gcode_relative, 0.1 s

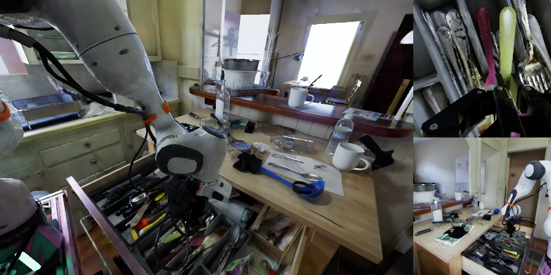R 382 -230 -98, -20 6 -98, 27 96 0, 14. Camera 177 -527 415, 60 66 -45, 75 -66 3

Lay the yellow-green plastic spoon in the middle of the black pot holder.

G91 G1 X0.3 Y0.2 Z-0.8 A0.1 B0.1 C0.0 S0.4
